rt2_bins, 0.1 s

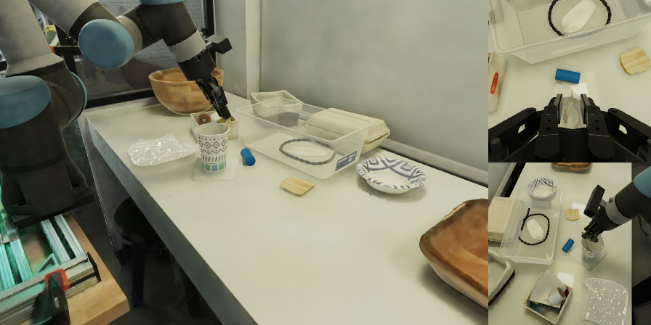R 403 -81 163, 40 -13 -91, -29 -96 0, 24. Camera -58 -685 406, 59 67 -46, 74 -67 -2

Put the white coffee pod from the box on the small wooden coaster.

0 129 130 137 128 129 130 182
